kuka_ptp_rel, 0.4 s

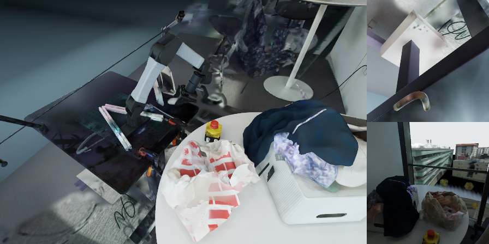R joints 69 127 87 -73 -11 24, 49 272 25, -32 -31 -90, 69 -73 0, 65. Camera 592 -414 687, -42 59 -69, 81 58 0

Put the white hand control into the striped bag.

PTP_REL {A1 0.00, A2 0.05, A3 0.07, A4 0.03, A5 -0.02, A6 -0.01}
GRIP(64.4)
